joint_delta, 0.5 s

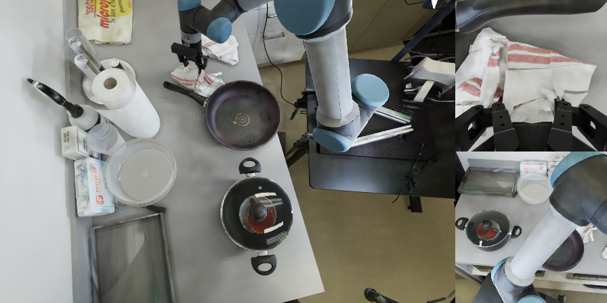R joints -233 -55 101 -131 -79 -109, 509 -366 60, 11 18 -98, 82 -57 -1, 48. Camera 523 262 919, -7 -27 -96, -97 24 1

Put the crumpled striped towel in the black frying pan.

R500498499499501500460
